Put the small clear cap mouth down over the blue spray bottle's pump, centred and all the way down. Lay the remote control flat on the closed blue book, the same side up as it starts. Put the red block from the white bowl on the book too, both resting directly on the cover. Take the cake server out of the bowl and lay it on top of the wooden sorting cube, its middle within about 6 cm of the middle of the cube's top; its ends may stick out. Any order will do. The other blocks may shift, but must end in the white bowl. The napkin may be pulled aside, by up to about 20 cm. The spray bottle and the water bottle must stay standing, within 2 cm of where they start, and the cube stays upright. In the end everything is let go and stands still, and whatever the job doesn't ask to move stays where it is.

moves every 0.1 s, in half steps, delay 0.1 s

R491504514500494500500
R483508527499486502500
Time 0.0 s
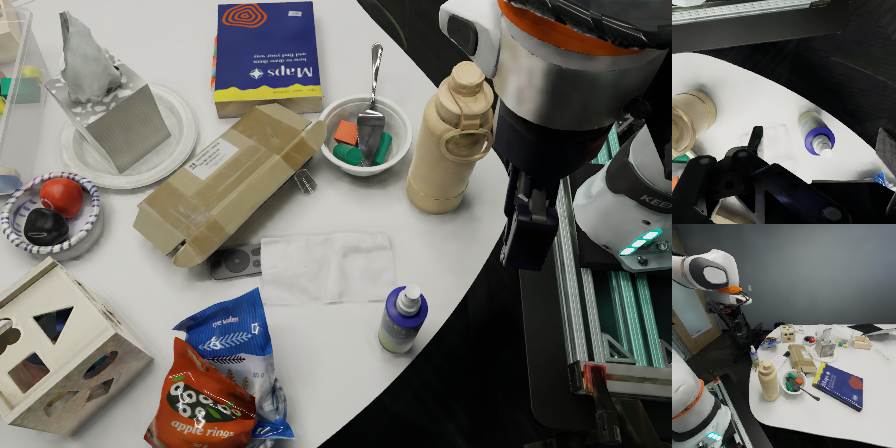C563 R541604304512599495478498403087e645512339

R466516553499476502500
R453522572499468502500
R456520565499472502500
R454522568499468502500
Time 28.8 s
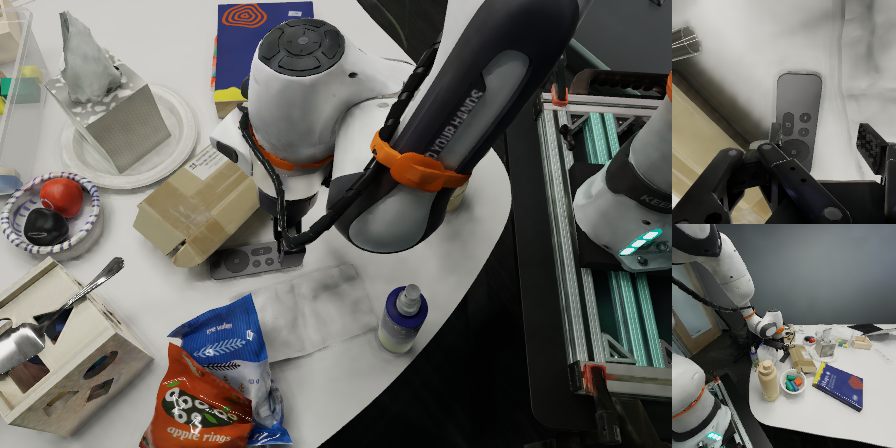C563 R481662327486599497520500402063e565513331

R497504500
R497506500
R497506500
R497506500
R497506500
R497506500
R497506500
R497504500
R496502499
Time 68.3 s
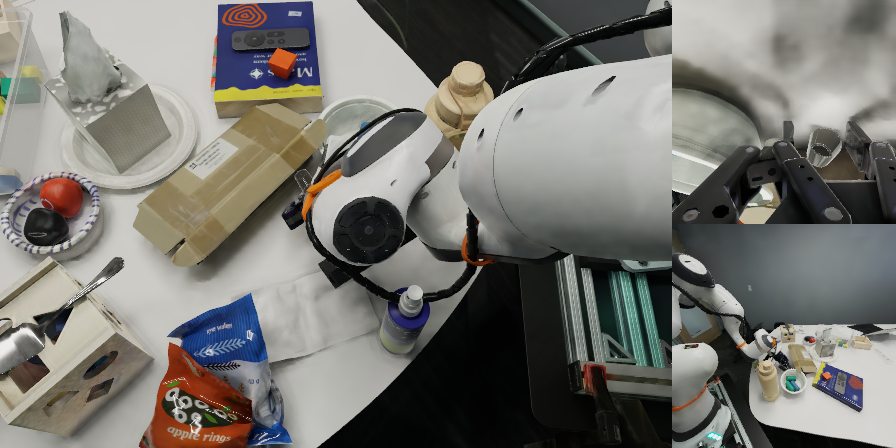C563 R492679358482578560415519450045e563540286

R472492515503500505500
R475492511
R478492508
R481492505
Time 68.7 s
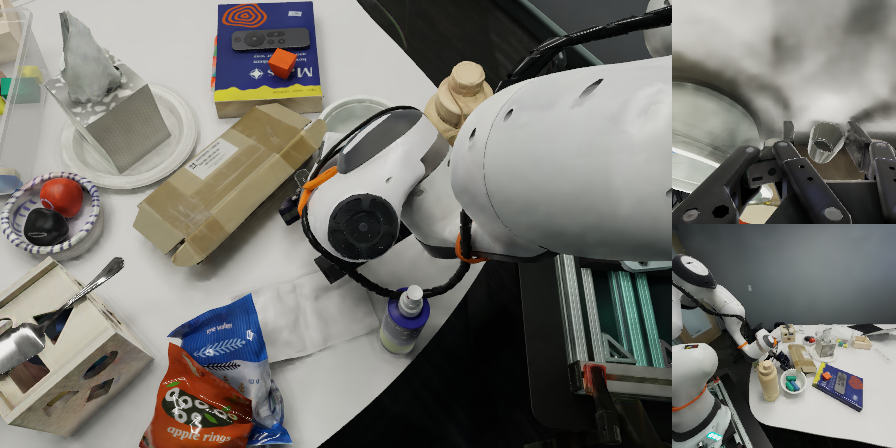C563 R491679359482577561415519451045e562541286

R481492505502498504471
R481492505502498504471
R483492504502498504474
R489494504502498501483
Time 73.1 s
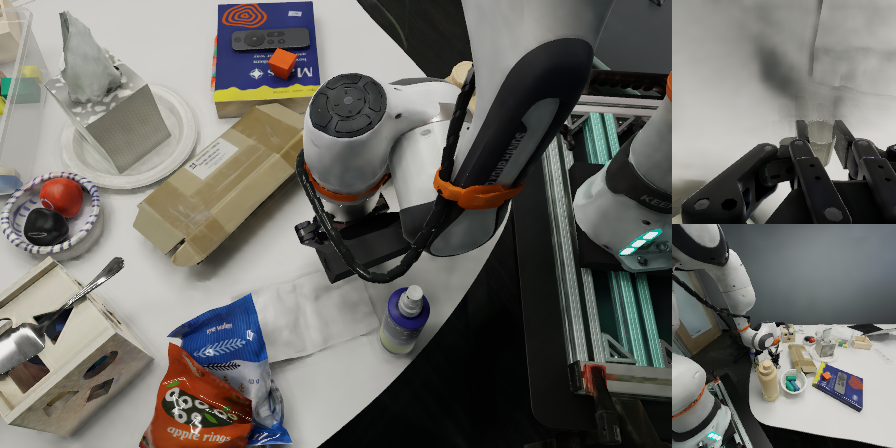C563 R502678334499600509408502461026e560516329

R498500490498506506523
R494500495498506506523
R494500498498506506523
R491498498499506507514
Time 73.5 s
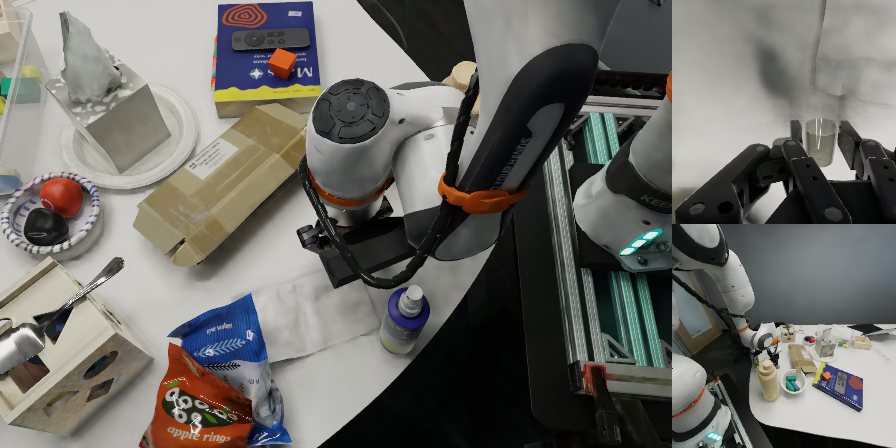C563 R503678332499600509408503461039e560516328

R490496499493506505505
R492496501487504500500
R493494505477502494500
R490490512469498490500
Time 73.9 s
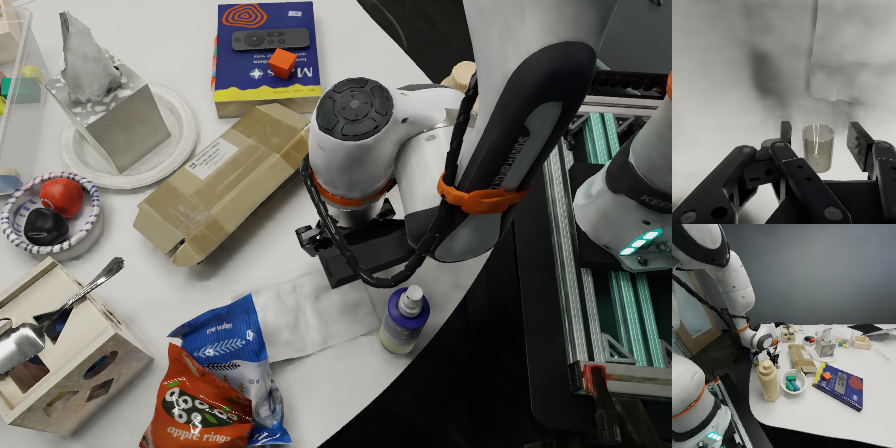C563 R503679331499600505407501464048e560516331

R486484517463496488500
R486480517459496484500
R485482511456496481500
R486484507453494482500
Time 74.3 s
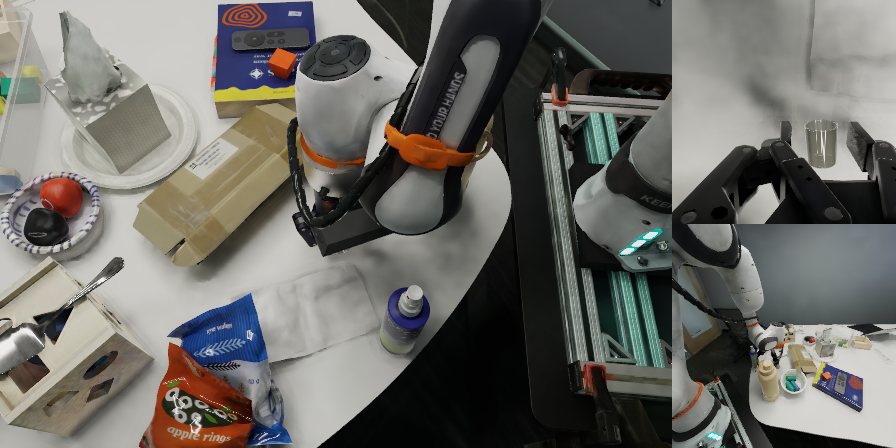C563 R503678333505599487406500466048e559517344

R486492501450494482500
R486500498450494482500
R484508497452496483500
R481510497453496484500
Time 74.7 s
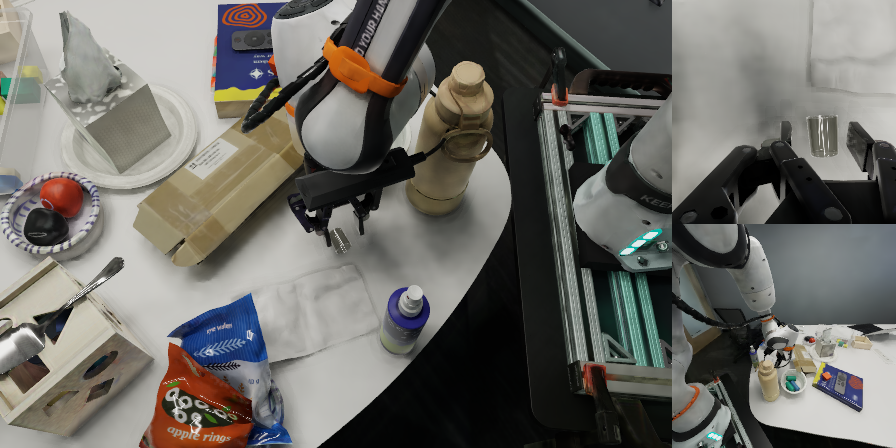C563 R503676335514593466406501465048e559518354

R481512497461496488500
R481510497466496490500
R484514494475498495500
R485516493484498497500
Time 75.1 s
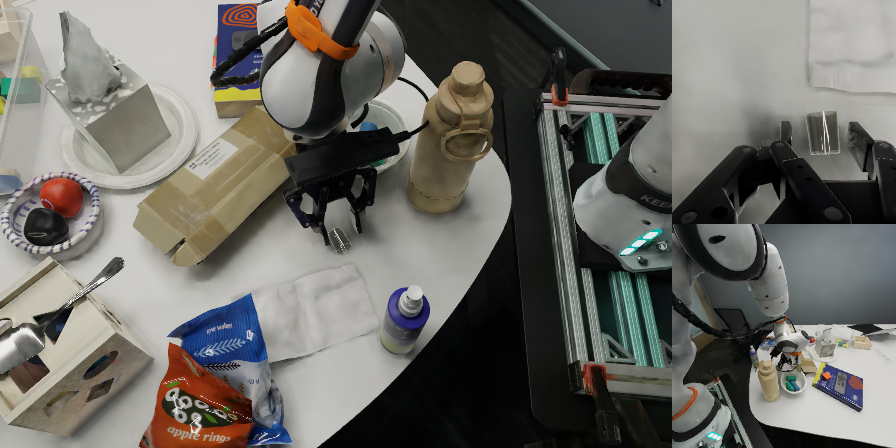C563 R502677335520585451406501465048e555523361

R488512493488498498500
R490506494490496499500
R491500498493496499500
R492498501493498499500
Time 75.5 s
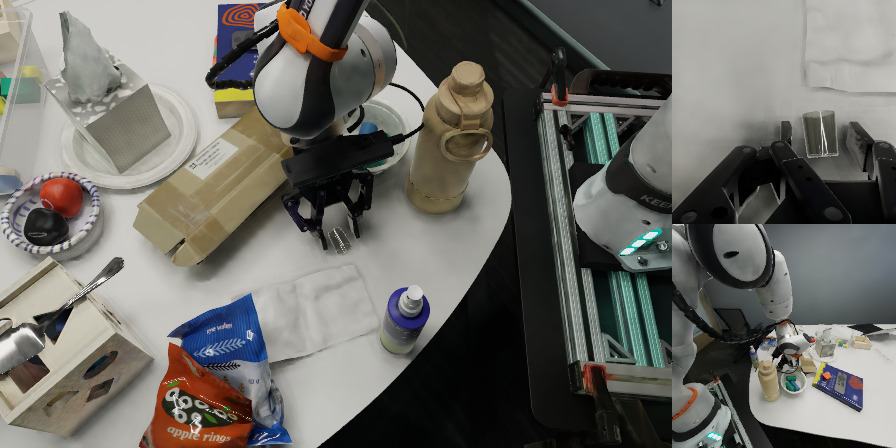C563 R502679334520583449406501465048e553526364

R493496502493498499500
R493496502493498499500
R493498502494498501500
R496500502
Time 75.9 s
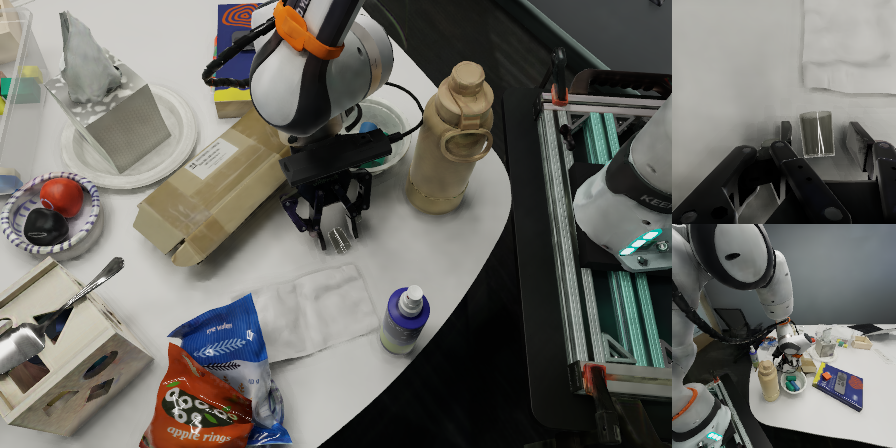C563 R501679334521583448407500464048e552526364

hold
hold
hold
hold
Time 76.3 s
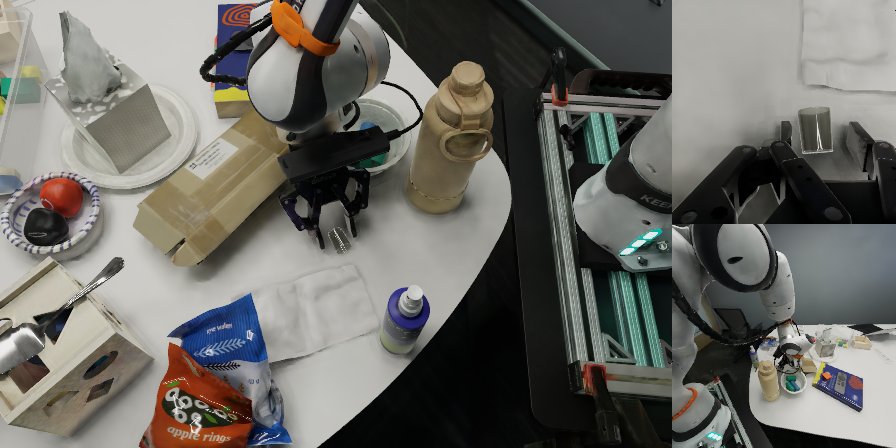C563 R501679334521582446407500463048e552527365

hold
hold
hold
hold
R500498503500500500460
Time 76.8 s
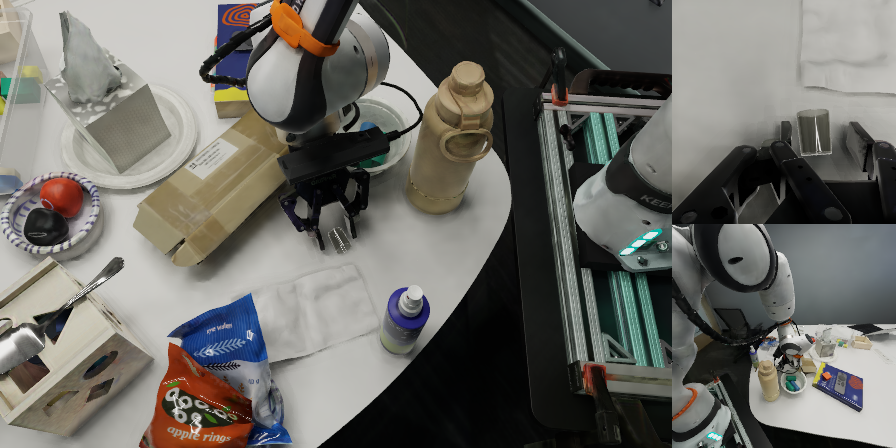C563 R501679334521582446407500463048e552527365

R500498503500500500460
R500498503500500500460
R502498501500500500464
R500498500500500500474
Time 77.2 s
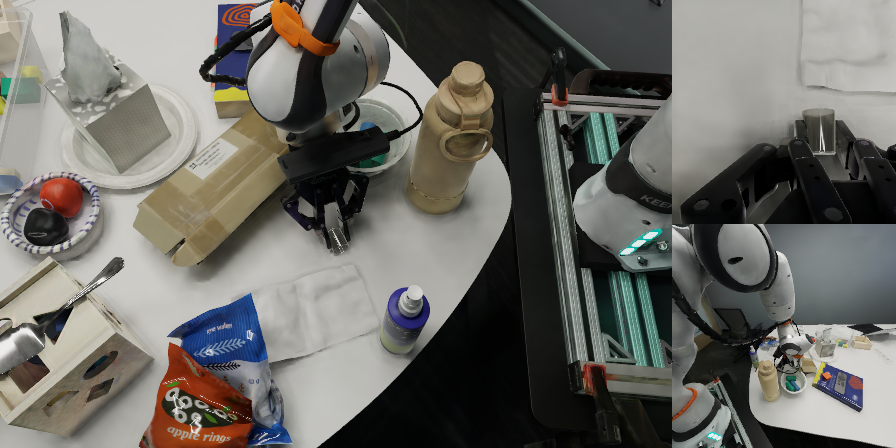C563 R501679334521582446407500464025e552527365

R500500500500500500477
R500500500500500500477
R500500500500500500477
R500498500
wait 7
R501482498
R503464500
R504442495509500502490
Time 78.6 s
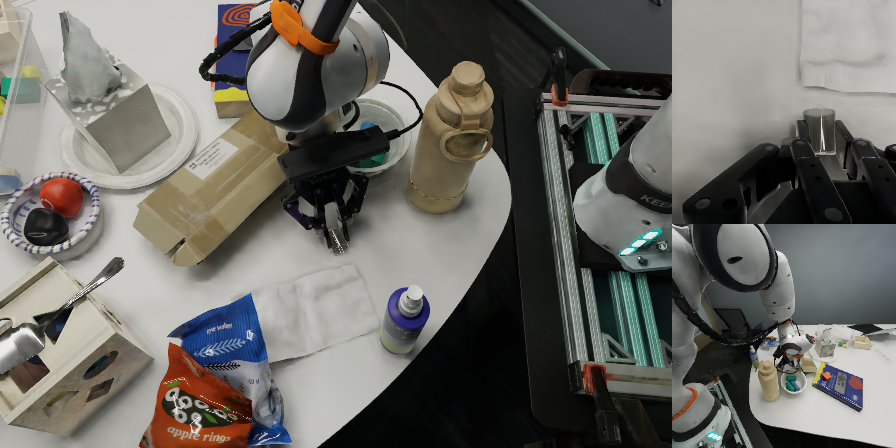C563 R501678334521581446407500464024e553526365

R509426492515500504490
R520414483528500510490
R530408473538500514490
R535404467548502517490
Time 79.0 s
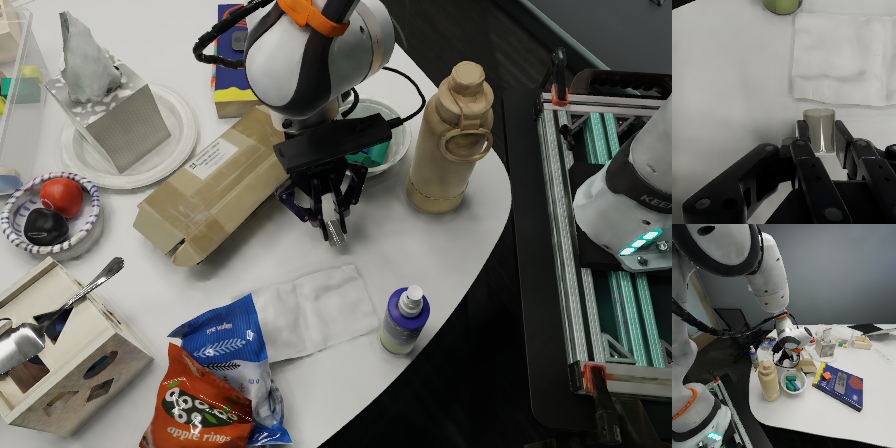C563 R500669333519584450407498462024e559519359

R538404467556502521490
R540404471559502523490
R539404478560500524490
R537406484559502526490
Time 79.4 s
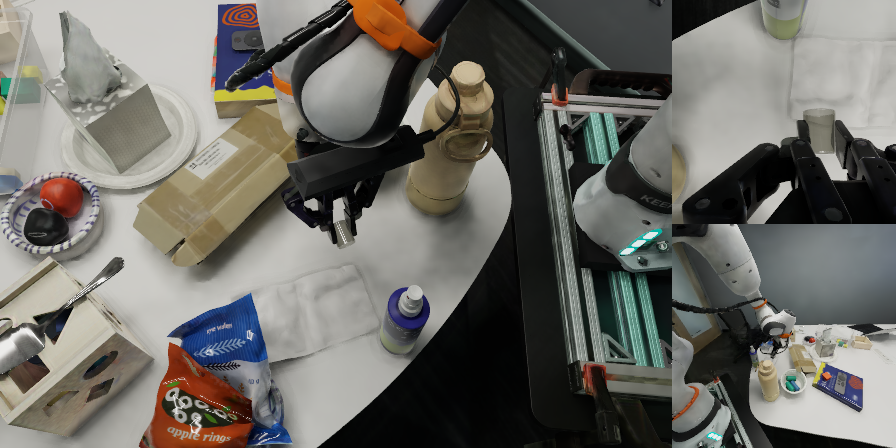C563 R503655326513594470408500461024e576508345

R534406484558502527490
R530410483557502529490
R527414481555502531490
R525420479552500531490
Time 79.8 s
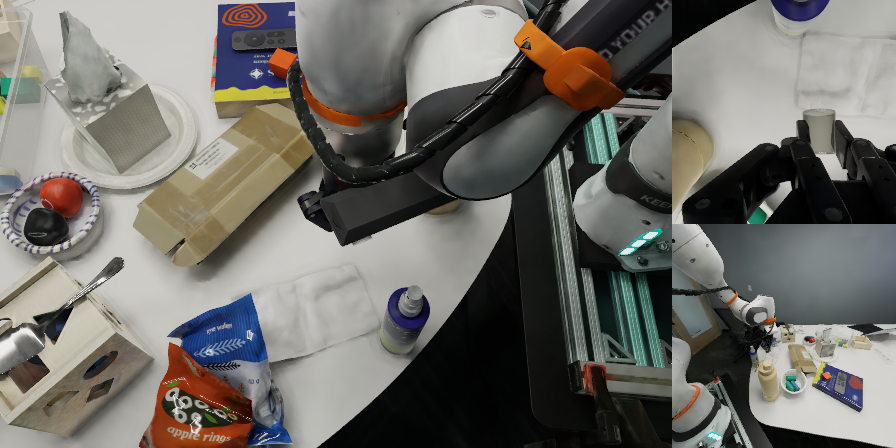C563 R507642321503600496408501460024e597503332

R526426478552500528490
R528432479552500528490
R525438476552500528490
R523446475552500528490
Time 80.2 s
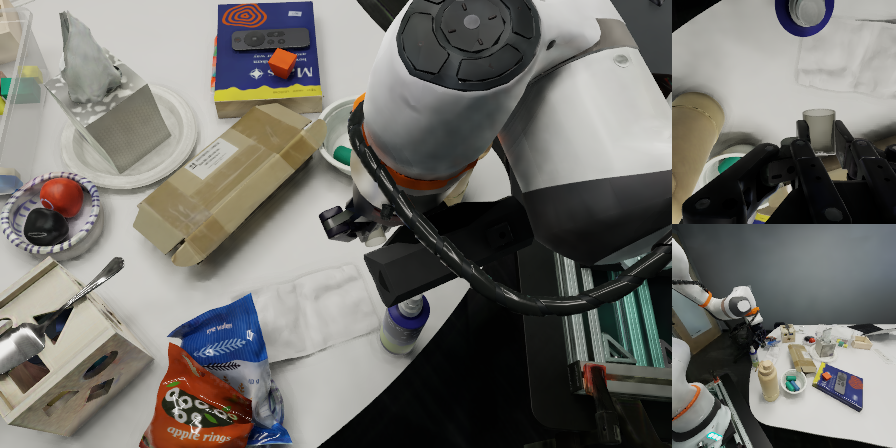C563 R511631316491597521409500459024e614504323

R520452475551500527490
R516460474551500527490
R512464473551500527490
R507470467551498527490
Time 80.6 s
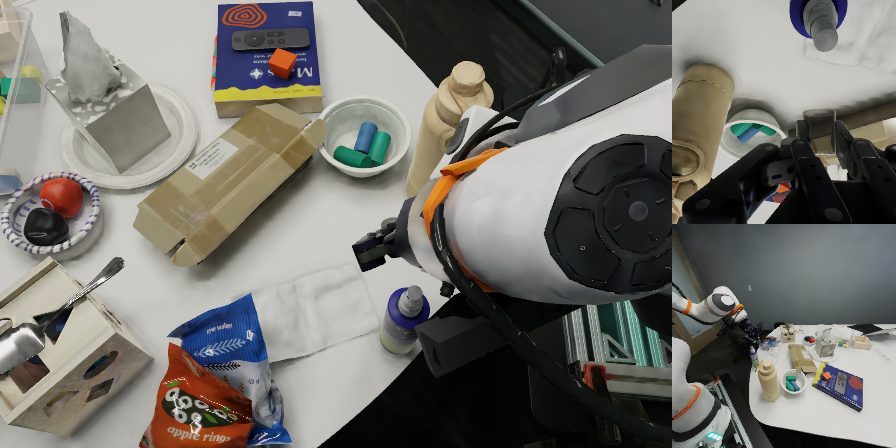C563 R516626311480587544409501459024e627509315

R505474463549498525490
R503476459546498526490
R502476457546496526490
R499482457540496523490
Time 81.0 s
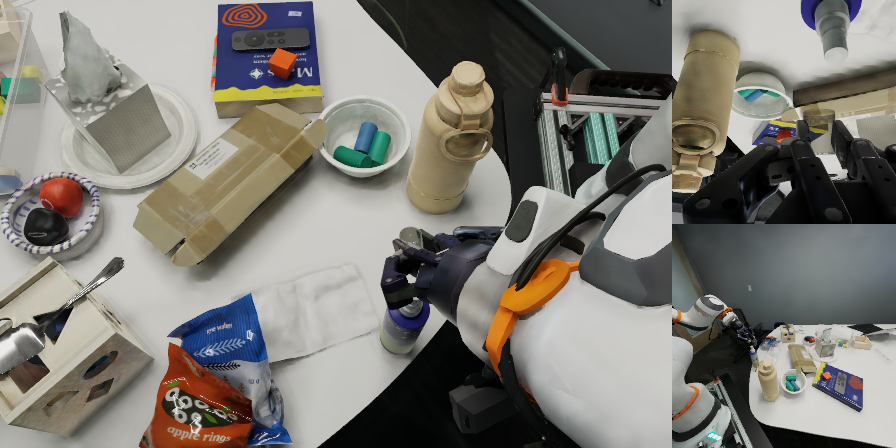C563 R520623307472571565409502459024e632514306

R497486456535496521490
R494498461523496516490
R491504464514496512490
R490508468508496509490
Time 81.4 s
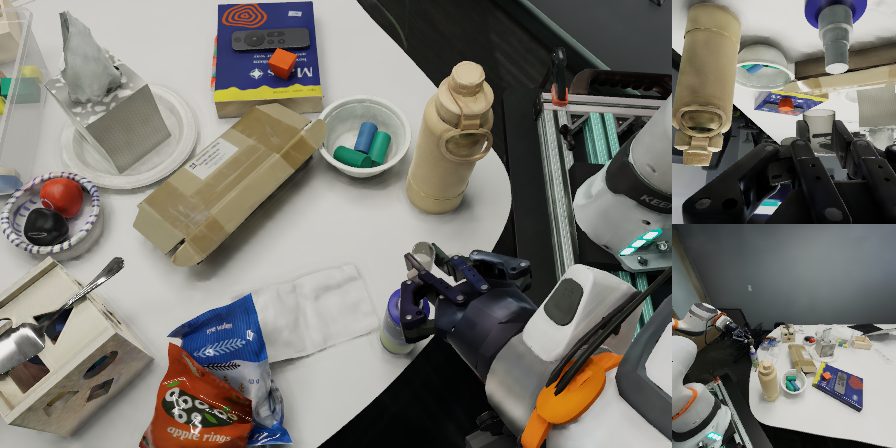C563 R522623304467556576409502459024e634520298

R489506473503496505490
R491508474502496504490
R492510472
R493512471
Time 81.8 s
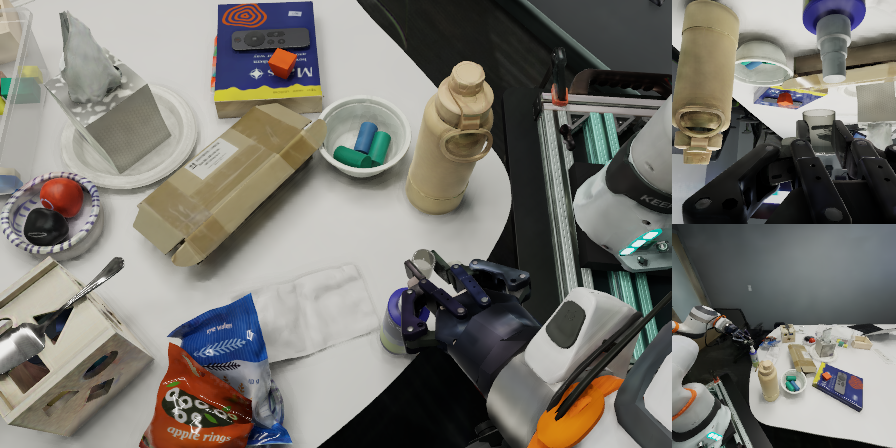C563 R522625303466553578409502458024e634522295

R494514469
R493510471496496505490
R493506474496496505490
R492502475496496505490
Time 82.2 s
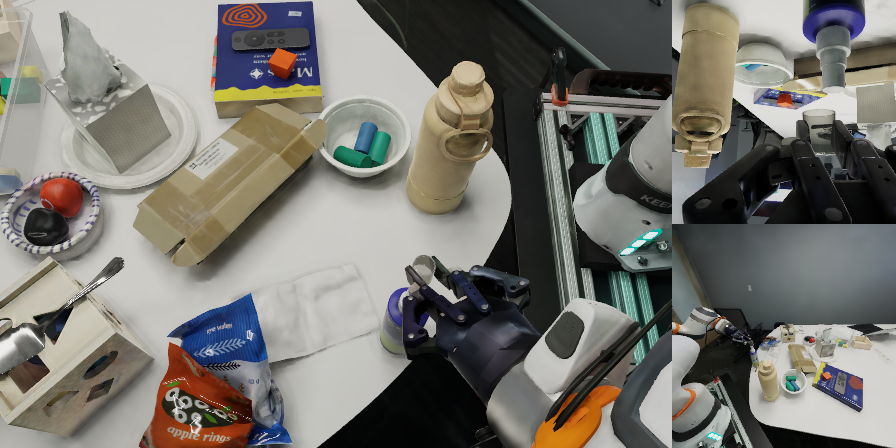C563 R523627302465552578409502458024e633522294

R492502475496496505490
R492502475496496502490
R492502475496496502490
R491502480
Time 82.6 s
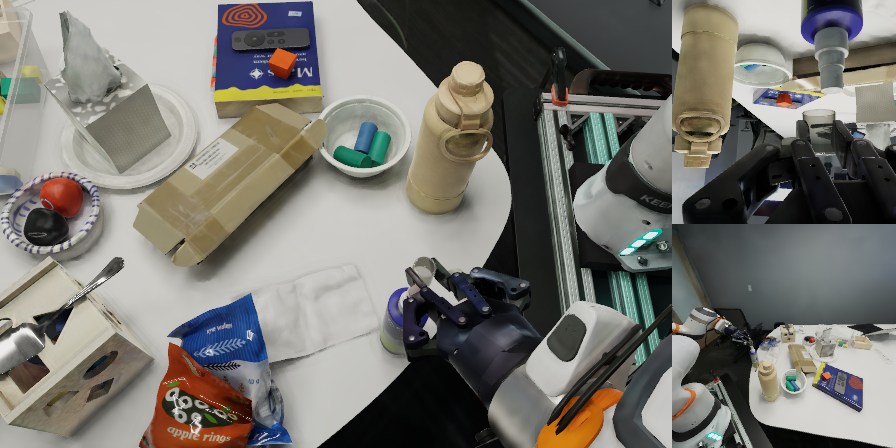C563 R522627301465552578409501458024e634522294

R493502486
R495502493
R495504496
R497504497
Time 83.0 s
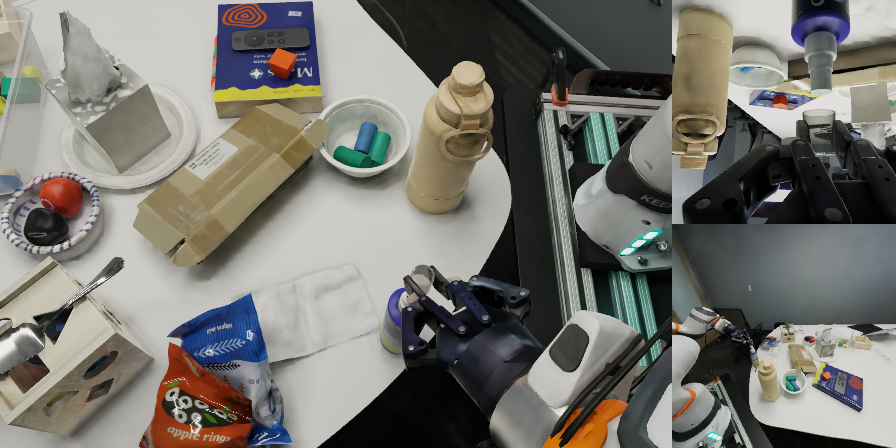C563 R522626299464552577410500457024e633523293

R498504499
hold
hold
hold
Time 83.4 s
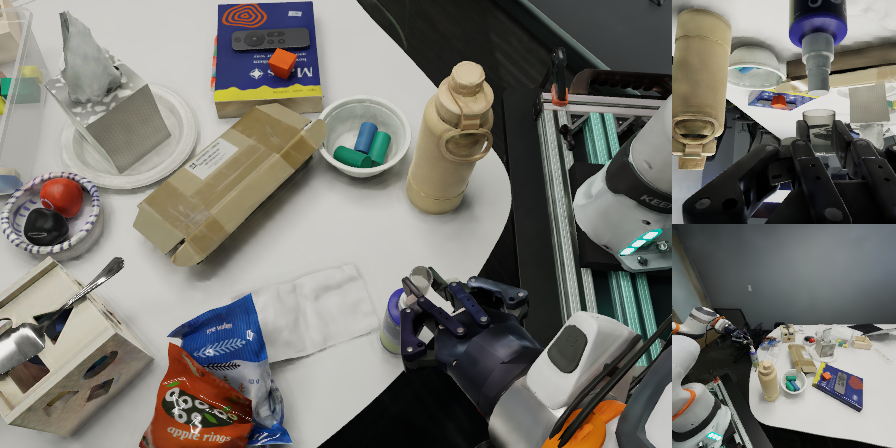C563 R521626299463552577410500457024e633523293

hold
hold
hold
hold
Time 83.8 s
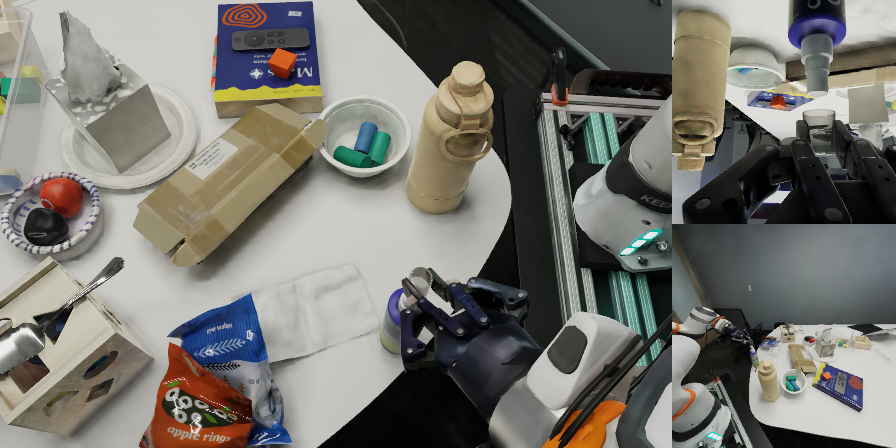C563 R521627298463553577410500457024e633522293

hold
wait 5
R498504499
R500510497
R500514497
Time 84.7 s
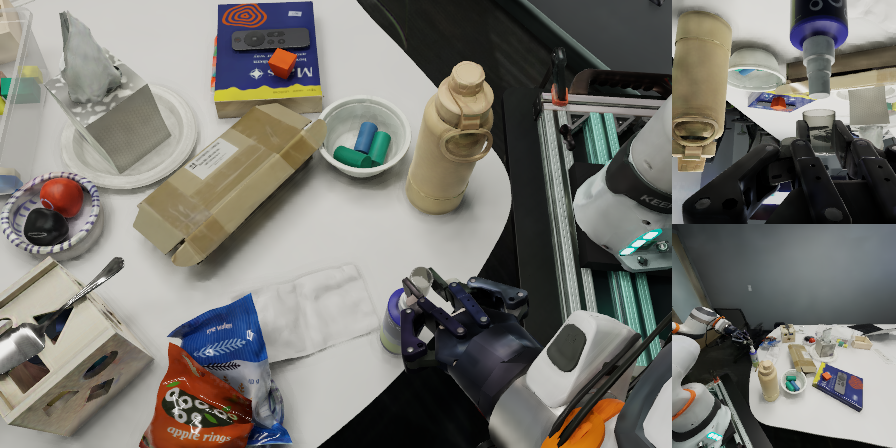C563 R522627299463553576410500457024e632522294

R501516498
R500512500
R500508500
R500506500
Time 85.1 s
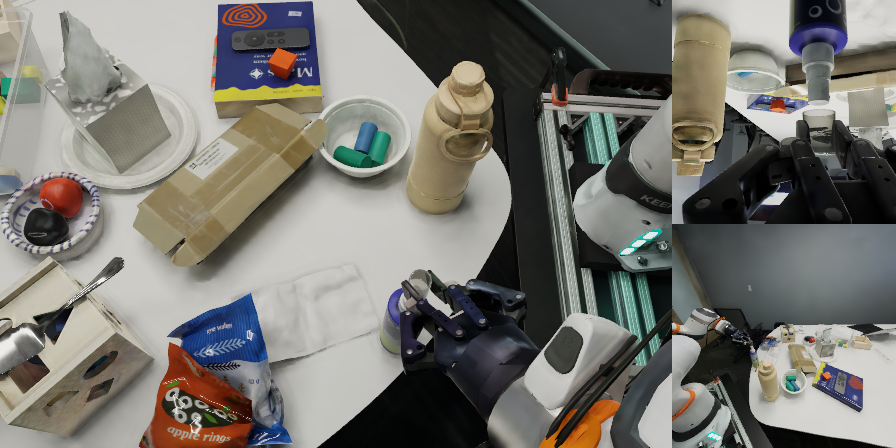C563 R521629299463553576410500456024e632522293

R501506498
R501504498
hold
hold
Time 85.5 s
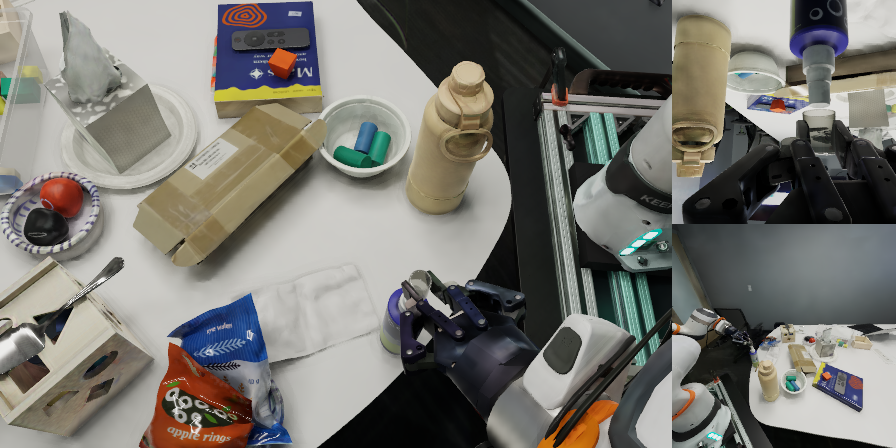C563 R522629299463553576410500456024e632522293

hold
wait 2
R500502497
R498504496
R497506497
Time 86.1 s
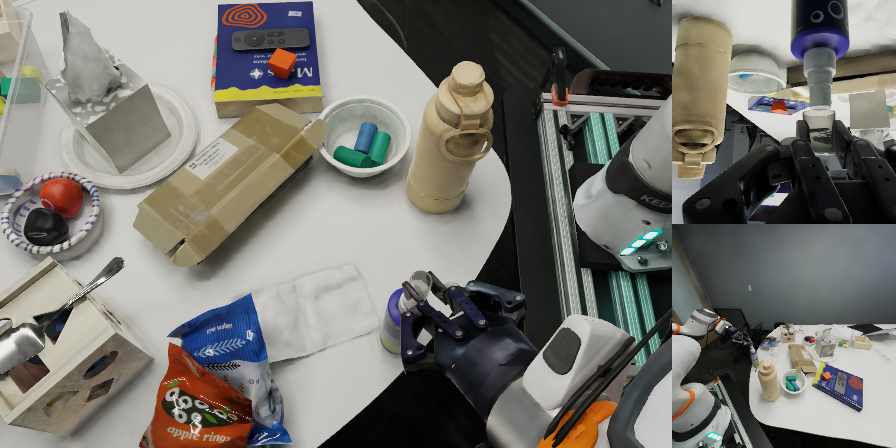C563 R522630299464553576410500457024e632522292

R497506497
R497506500
R498508499
R498508499
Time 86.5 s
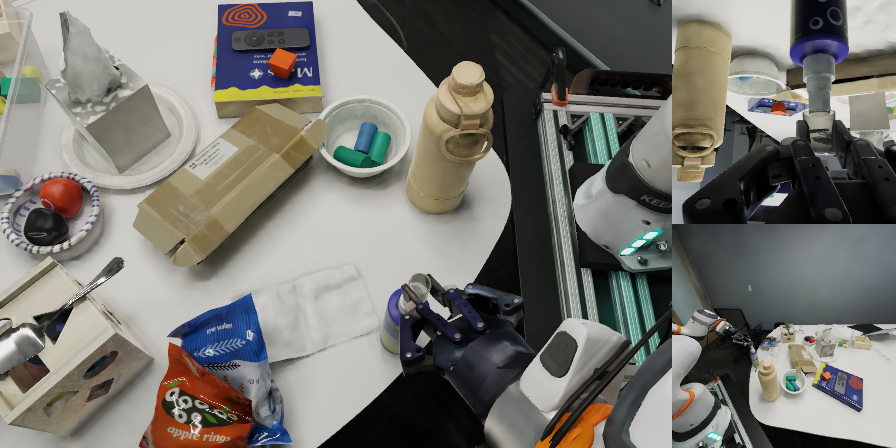C563 R522631298464553576410501457024e631523291

R498510499
R498506499
hold
hold
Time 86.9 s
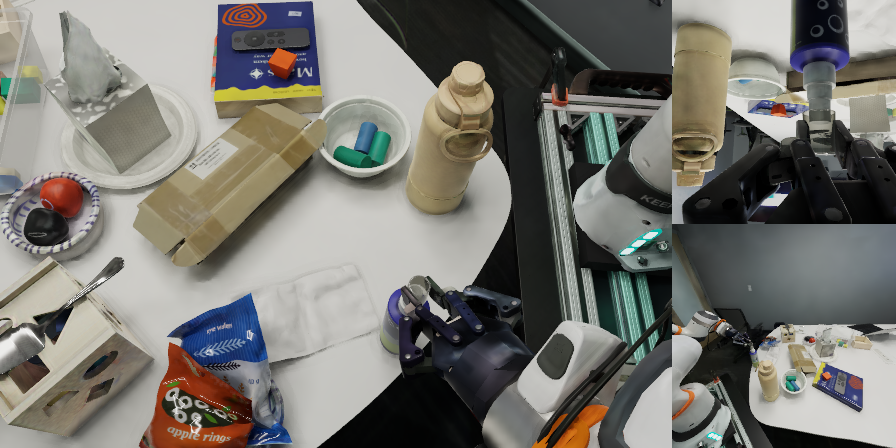C563 R522633298464553576410501457024e631524290

hold
hold
hold
hold
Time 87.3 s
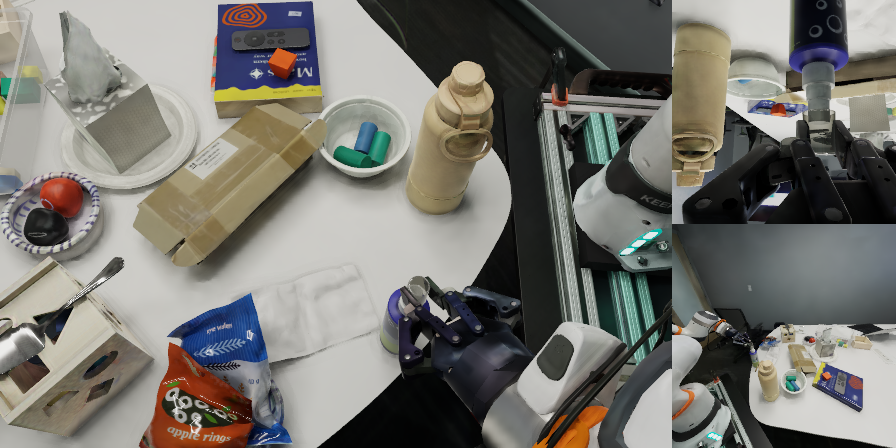C563 R522632298463553577410500457024e631524290

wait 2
R500508500
R500514500
R499514502
R499514502
R499516502
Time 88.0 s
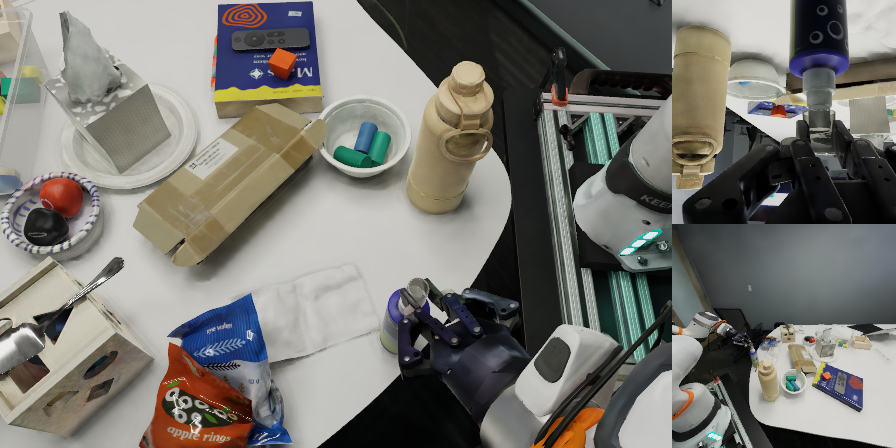C563 R522634298464553577410501457024e631525289

R498516499
R498516499
R498518499
R499514502
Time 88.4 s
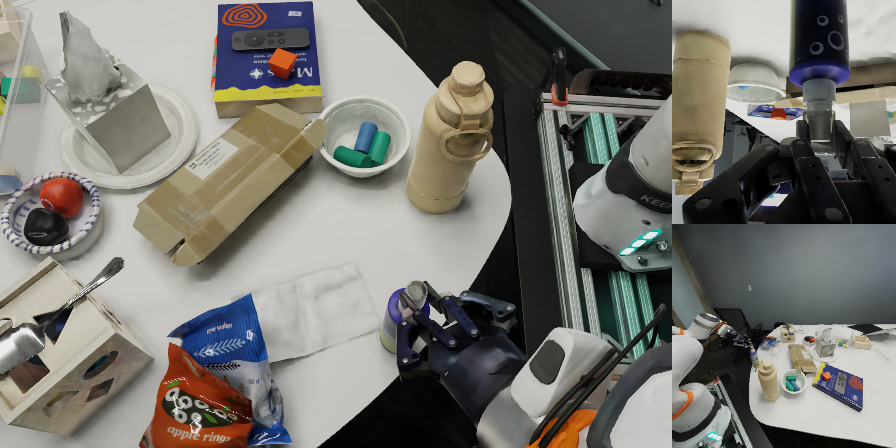C563 R522636298464553577410501457024e631526288

R499510502
R500506500
R501506498
R501504498
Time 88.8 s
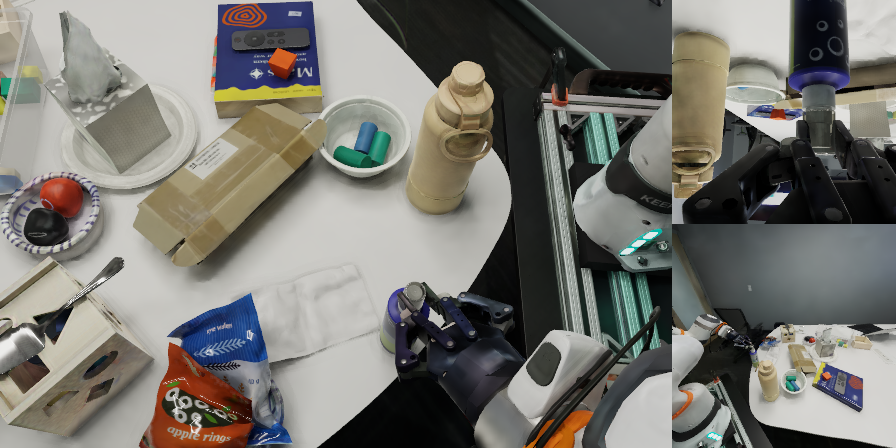C563 R521637299463552577410501457024e631527287

R501504498
R501504498
R500504500
R500504500
R500504500
R501504498
R503504500
R503504500
R503504500
R503504500500500500533
R503502500500500500533
R503502500500500500533
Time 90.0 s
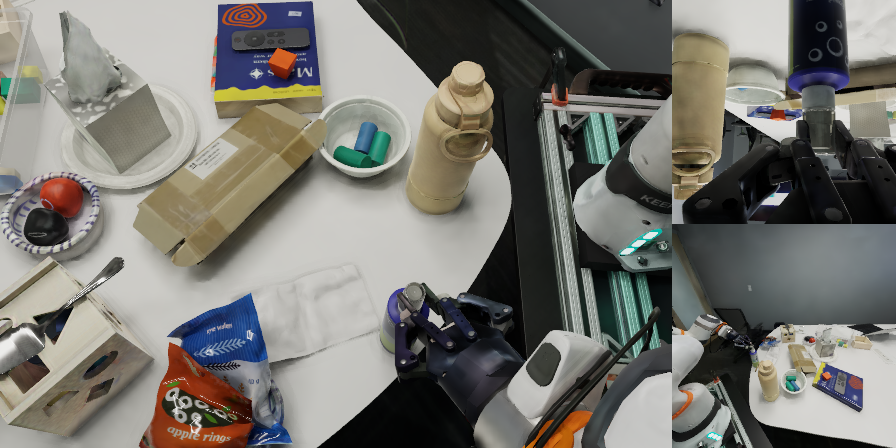C563 R521638298463553577410500457028e631527286

R500496503500500500524
R503482497502502501515
R507472488502502501507
R512460476
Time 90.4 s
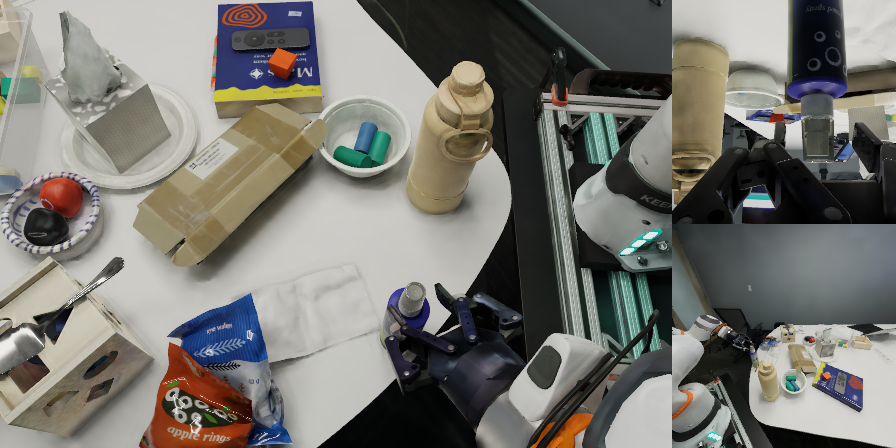C563 R522639298463553576410500456056e631527286

R518448469
R526430462
R533418457
R536410454
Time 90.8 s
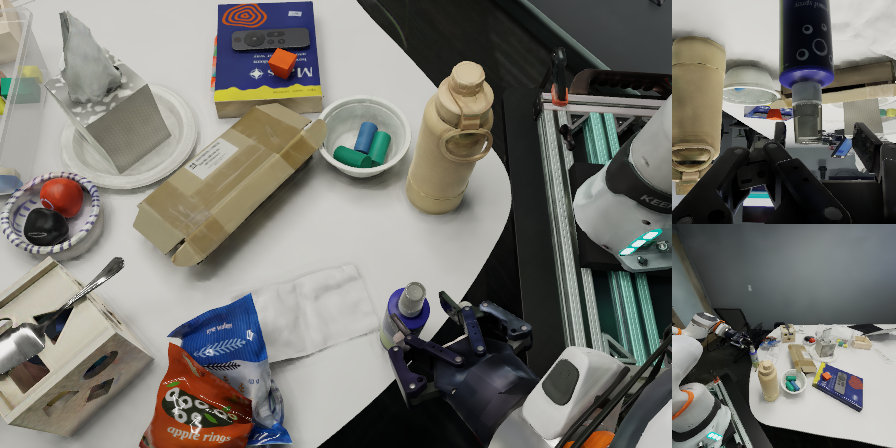C563 R522634293462553576410498456056e633527288

R537406455502502494500
R534418463504502493500
R529430472504502493500
R523452485504502493500
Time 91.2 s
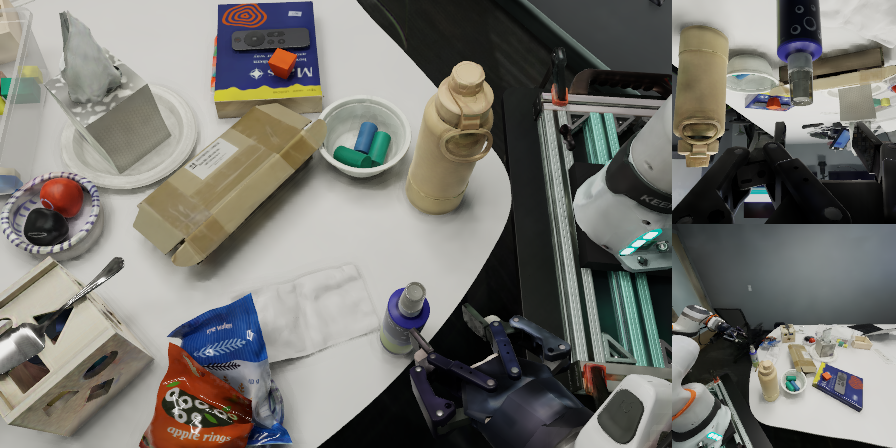C563 R525623286461553576410496456056e636525292

R517466496504502493500
R516474503504502493500
R515478504504502493500
R516478503504502493500
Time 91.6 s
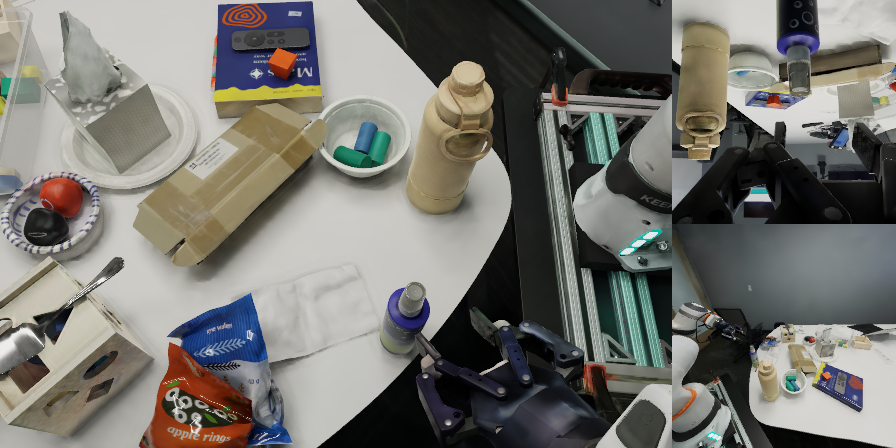C563 R526621285461553576410497456056e637524294

R516480503504502493500
R513484500
R508490499
R506494499
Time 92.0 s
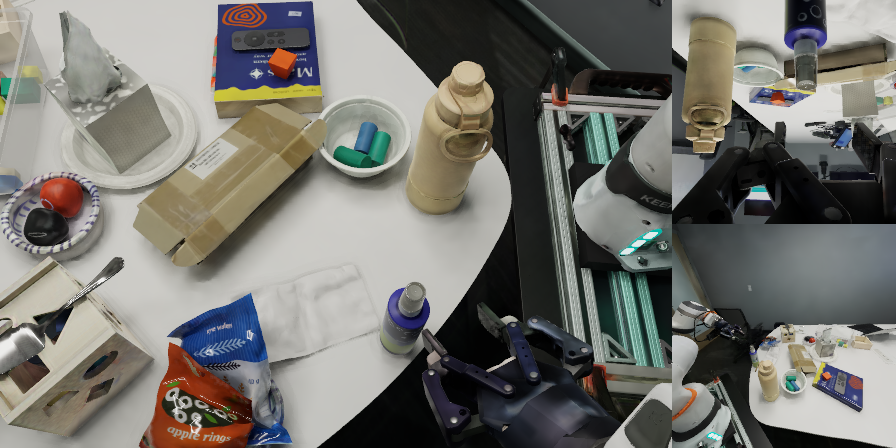C563 R528619285463553577410500457056e637523295

hold
hold
hold
hold
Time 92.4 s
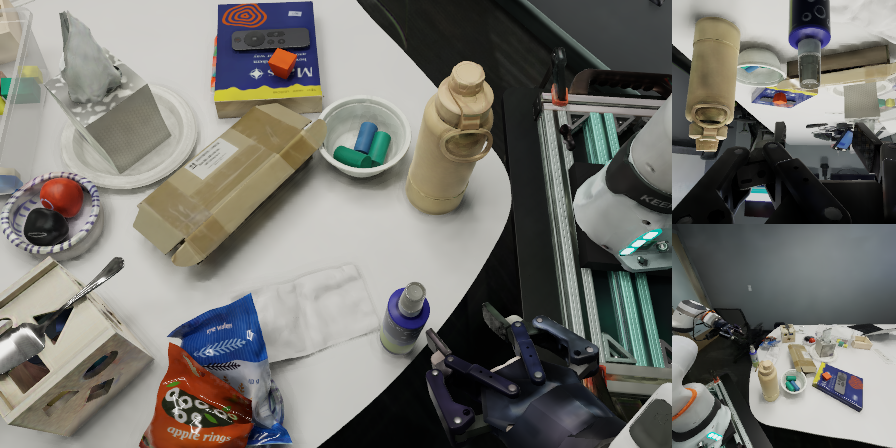C563 R528618285464553577410501457056e636522295

hold
hold
hold
hold
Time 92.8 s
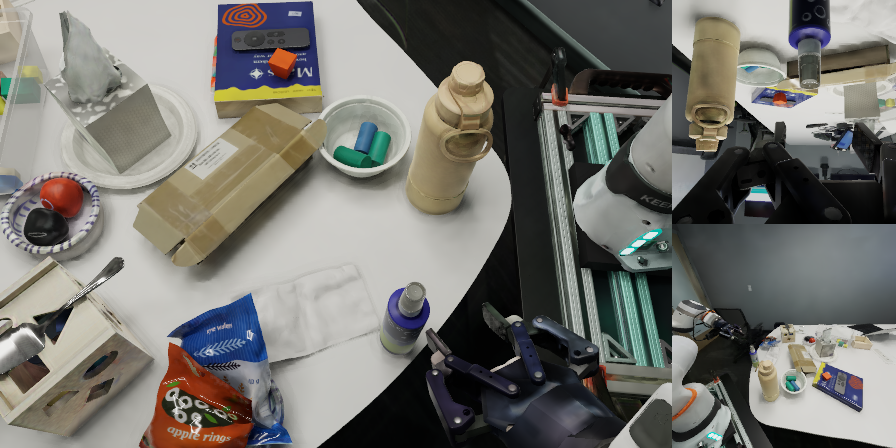C563 R528618285464553577410501457056e636522295

hold
hold
hold
hold
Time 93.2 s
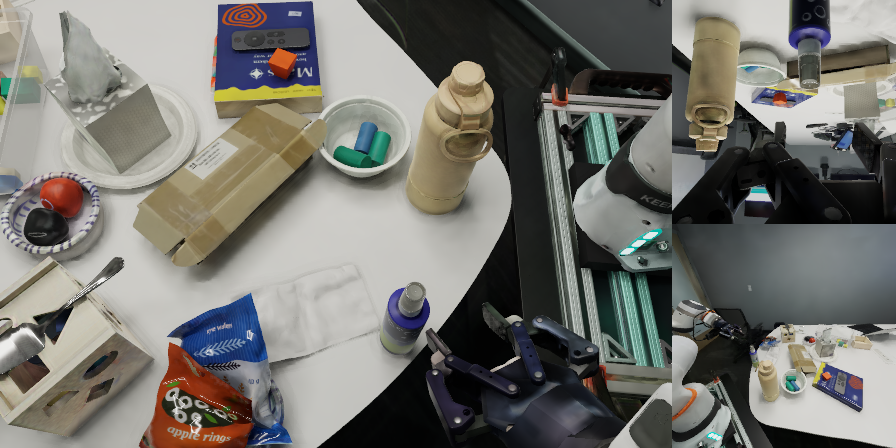C563 R528618285464553577410501457056e636522295

hold
hold
